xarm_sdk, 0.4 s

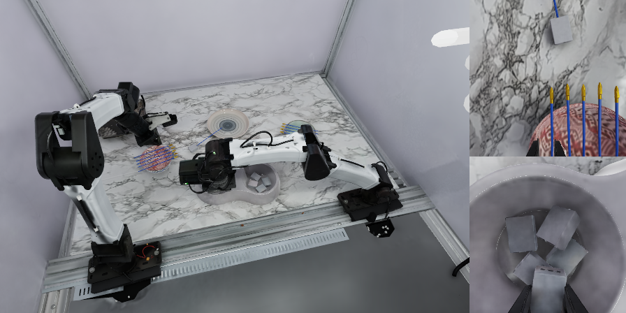R 161 85 47, 34 -6 -94, -13 -99 2, 26. L 363 259 95, 12 -35 -93, -98 -18 -5, 12. Camera -263 151 768, 58 -16 -80, -27 -96 0
right.set_servo_cartesian([161.3, 85.0, 46.7, 179.1, -20.1, -7.3])
right.set_gripper_position(230)
left.set_servo_cartesian([363.5, 258.9, 95.2, -176.8, -21.4, -80.6])
left.set_gripper_position(111)

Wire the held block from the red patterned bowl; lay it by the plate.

right.set_servo_cartesian([161.4, 89.6, 97.6, 185.3, -20.2, -9.5])
right.set_gripper_position(81)
left.set_servo_cartesian([363.5, 258.9, 95.2, -176.7, -21.3, -80.6])
left.set_gripper_position(106)
